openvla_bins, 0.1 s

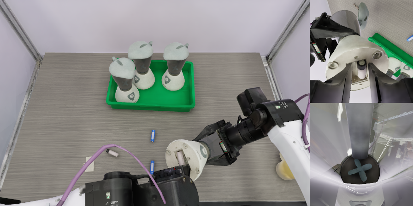R 128 137 619, -70 45 56, 40 89 -22, 61. L 67 171 544, 55 13 83, -80 36 47, 23. Camera 850, 1 -50 -86

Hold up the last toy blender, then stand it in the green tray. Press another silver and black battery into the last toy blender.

128 128 128 128 128 128 58 128 128 128 128 128 128 82
